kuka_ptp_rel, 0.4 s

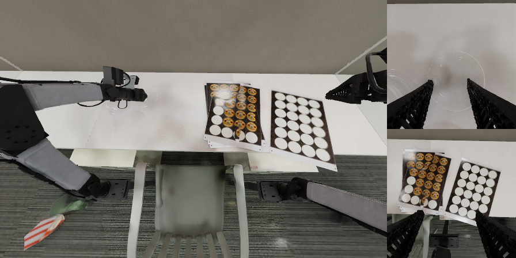R joints -13 77 100 -84 -6 -12, 275 -443 315, 48 0 -88, 0 -100 0, 94. L joints -7 115 72 -9 5 -3, 495 321 47, 59 -17 -79, -15 -98 10, 63. Camera 53 2 562, 40 0 -91, 1 -100 0

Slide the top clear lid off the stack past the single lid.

L: PTP_REL {A1 0.25, A2 0.42, A3 0.30, A4 0.06, A5 0.47, A6 0.36}
L: GRIP(63.9)
